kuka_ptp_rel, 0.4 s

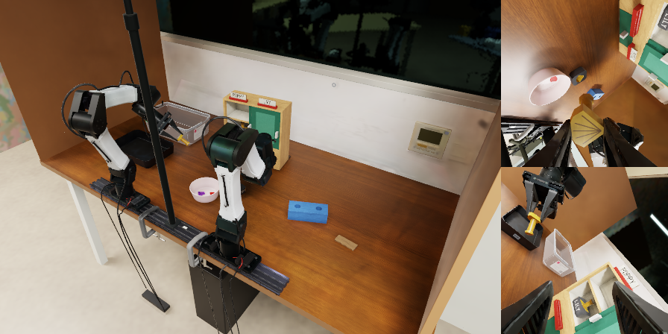R joints 7 88 26 78 -69 -40, 287 -58 258, 24 96 10, 53 -22 81, 58. L joints 16 68 53 -63 47 -55, 241 185 203, 33 -67 -66, 78 -20 59, 30. Camera -598 -742 901, 67 47 -57, 57 -82 -1

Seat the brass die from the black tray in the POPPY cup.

R: PTP_REL {A1 0.01, A2 -0.01, A3 0.04, A4 -0.06, A5 0.03, A6 0.00}
R: GRIP(57.9)
L: PTP_REL {A1 -7.83, A2 3.01, A3 2.27, A4 6.38, A5 5.29, A6 -14.90}
L: GRIP(0.0)
